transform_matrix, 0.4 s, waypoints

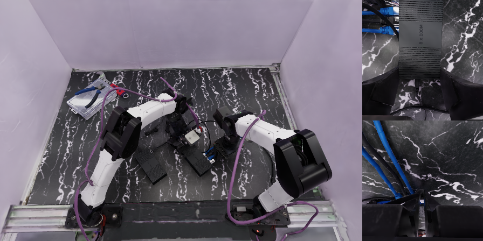R 218 -172 27, -2 -2 -100, -88 -48 3, 6. L 266 -43 24, -58 -43 -70, -61 79 2, 65. Camera -117 -14 843, 53 -1 -84, -2 -100 0
right matrix: 0.481 -0.877 -0.018 0.218 -0.877 -0.480 -0.020 -0.172 0.009 0.025 -1.000 0.027; gripper: 0.006
left matrix: -0.543 -0.611 -0.576 0.266 -0.437 0.791 -0.427 -0.043 0.717 0.020 -0.697 0.024; gripper: 0.065

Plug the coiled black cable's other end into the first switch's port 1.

right matrix: 0.472 -0.881 0.007 0.223 -0.880 -0.472 -0.048 -0.176 0.045 0.017 -0.999 0.027; gripper: 0.000
left matrix: -0.549 -0.611 -0.570 0.270 -0.485 0.788 -0.379 -0.034 0.680 0.068 -0.730 -0.004; gripper: 0.040
